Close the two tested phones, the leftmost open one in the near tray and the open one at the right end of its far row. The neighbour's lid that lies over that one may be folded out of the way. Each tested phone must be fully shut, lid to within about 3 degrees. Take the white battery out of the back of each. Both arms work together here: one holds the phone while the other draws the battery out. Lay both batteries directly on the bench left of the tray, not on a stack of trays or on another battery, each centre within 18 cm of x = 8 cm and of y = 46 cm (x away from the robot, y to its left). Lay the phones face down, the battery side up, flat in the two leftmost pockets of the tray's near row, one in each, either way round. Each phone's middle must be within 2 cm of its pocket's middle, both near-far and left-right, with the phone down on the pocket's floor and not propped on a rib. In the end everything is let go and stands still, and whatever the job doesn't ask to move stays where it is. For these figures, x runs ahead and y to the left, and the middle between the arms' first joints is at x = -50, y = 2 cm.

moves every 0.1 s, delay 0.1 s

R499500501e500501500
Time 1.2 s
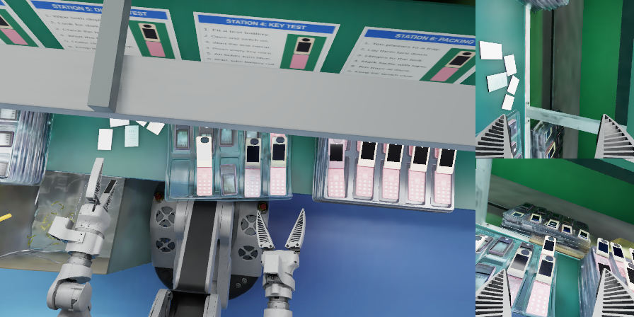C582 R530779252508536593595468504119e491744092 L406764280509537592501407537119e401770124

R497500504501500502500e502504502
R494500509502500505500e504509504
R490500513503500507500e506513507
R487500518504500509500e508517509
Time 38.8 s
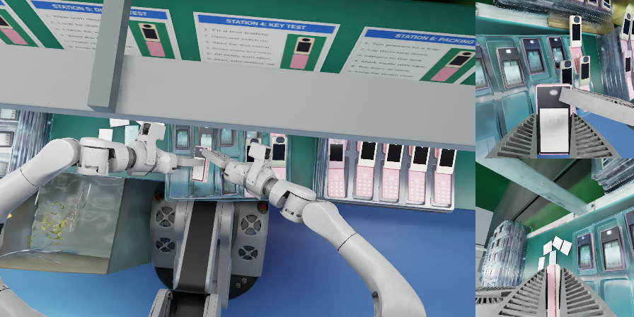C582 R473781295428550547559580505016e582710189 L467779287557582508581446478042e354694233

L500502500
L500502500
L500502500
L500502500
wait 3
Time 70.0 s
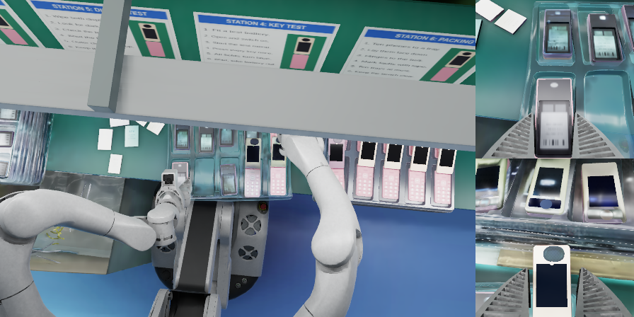C582 R534820341499587550600500502065e555711225 L448822277498591542600501502050e399678247

R498505503 L502504499
R498503502 L502503500
R498501501 L501502500
R498500500
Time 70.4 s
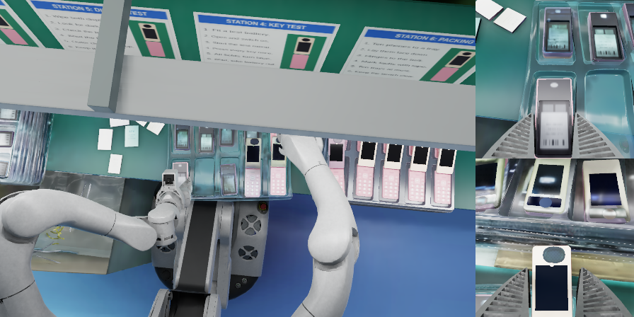C582 R534821342499587550600500502065e554712226 L448823277498590543600501502050e399678247

hold
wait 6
R500500500500500500494 L501501499499500500514
R500500500500500500494 L501501499499500500505
R500500500500500500488 L501501499
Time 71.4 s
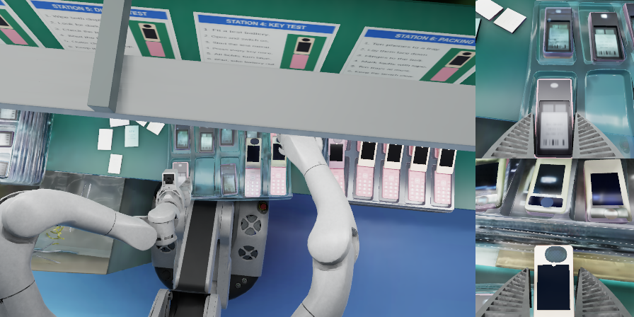C582 R534821342498587550600501502058e554712226 L448823277498590543600501503055e399678247

R500500500500500500488 L502501498
R500500500500500500488 L502501498
R500500500500500500488 L501501497
R500500500500500500494 L501501497
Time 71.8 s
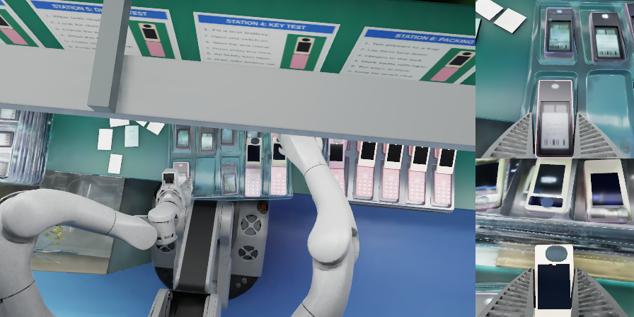C582 R534821342498587550600501502050e554712226 L448823278498591542600501503054e399678247

R500500500500500500494 L501501498
R500500500500500500494 L501501498
R500500500500500500504 L501501497
L501501498
L501501498
L501501497
L501501498
L501501498
L501501498
R500488499508500500500 L501494498
R500475498516500500500 L501487498
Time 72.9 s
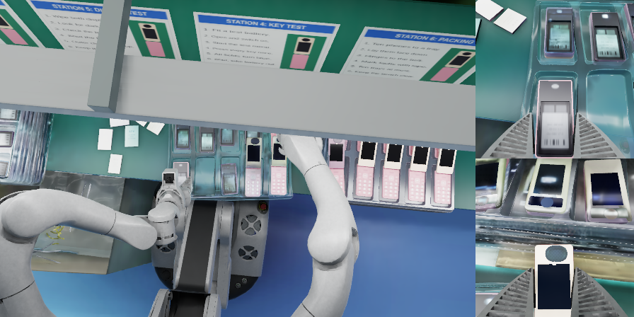C582 R533820341499585553600500503051e558712223 L448822277498591542600501503054e398677247

R502467502520501502500 L502475502
R504465508521501502500 L502467505
R504468514520501501500 L502463508500502495500
R503471518518501501500 L501463508500503491500
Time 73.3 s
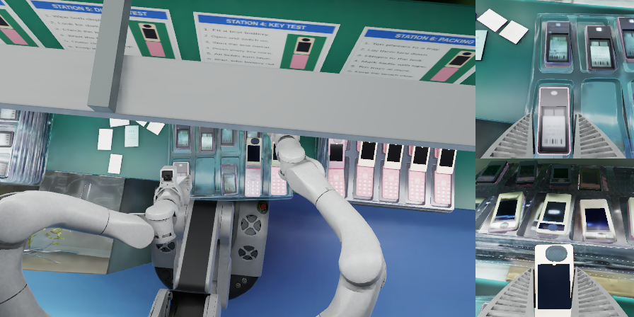C582 R533807345498567575600499504051e568711213 L449811279501591542600498502054e391670243

R502476520515501501500 L501468508499504486500
R502478520514501501500 L502474508499506482500
R502472515509501501500e503506495 L501479506498505482500e432505471
R503467509504501501500e505497494 L501480505498505482500e438512470
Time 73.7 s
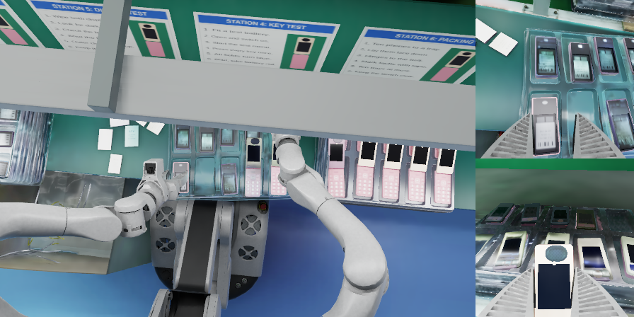C582 R532796353497552586600500503051e571714210 L450801282523589539597477494054e372665235

R503477503 L499489503498503488500
R497476497500499506500 L500488504499503487500
R489468492499498512500 L502487504499505484500
R486473488499497517500 L500486505498505482500
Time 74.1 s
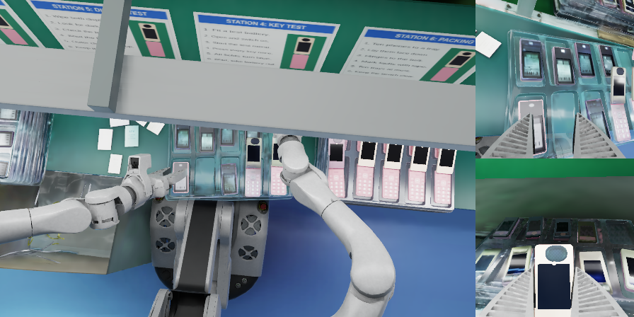C582 R530787351491552585600508505051e574712206 L450797282544583534590457490054e355670225

R484482485499496519500 L499485506498505481500
R485491482498496519500 L499487504498505481500e473525479
R485494482498496519500 L498489504498505482500e480524485
R484496481498496519500 L498492502497505482500
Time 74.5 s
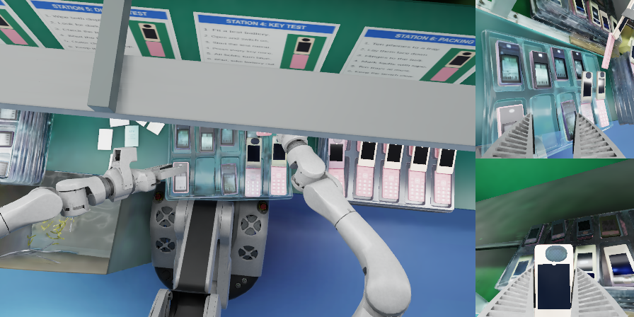C582 R521781345472548583593535512050e578712199 L451790285567569528574434484054e345677219

R484499481497496519500 L499493501497505482500
R483499481497496520500 L500493501498505482500
R485499481498496519500 L500495500498505482500
R485499481498496519500 L501497499497506483500
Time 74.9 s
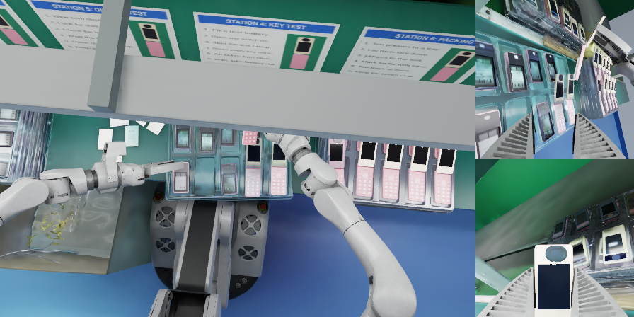C582 R513780337453540579579559517050e580715193 L452785286585548522552416481054e345684221

R485499482497496519500 L503498498496507483500
R484500482497496519500 L505499497497507483500
R484500481497496519500 L506502495497506483500
R483500481497496519500 L512504494496506483500
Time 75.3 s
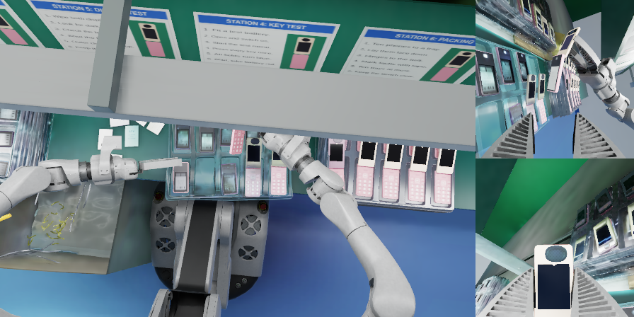C582 R505778329438527574558579519050e580719191 L454780287596524513526405480054e352693231

R483500482497496519500 L517505495497506484500
R482500481497496519500 L523507494497506483500
R481501481497496518500 L526507493497506482500
R482501482498496517500 L517510492497504490500e519538508
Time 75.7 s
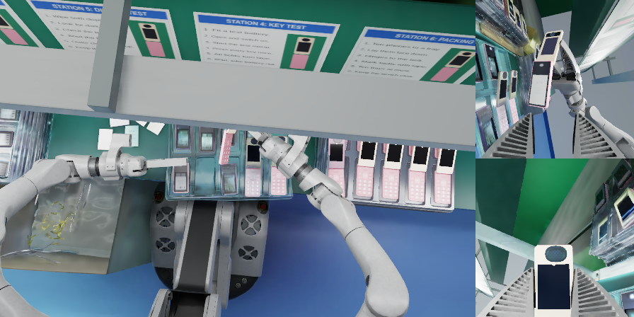C582 R497777322429511569534592520050e579723191 L462779287600498505499402482054e362706239

R485501485498496515500 L508510493498502498500e500519498
R488502488498497512500 L498508496
R493502494498499507500 L498505498
R495501495499499505500 L499502498
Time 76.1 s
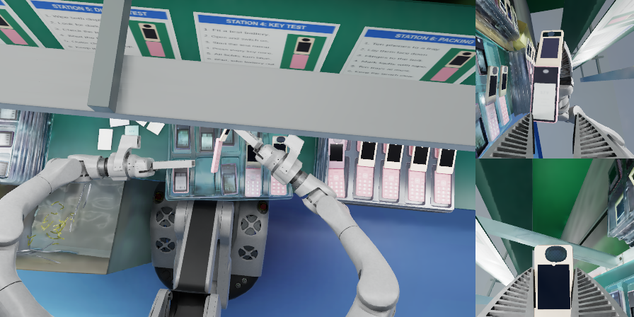C582 R492777317425501566517597519050e577727193 L464781286600496503497402483054e365713241

R495498495499499506500 L500502498
R495499495499499506500 L500502499e493506495
R495499496499499505500e497510500 Le492506494
R496500497499499505500e497509500 L497505498
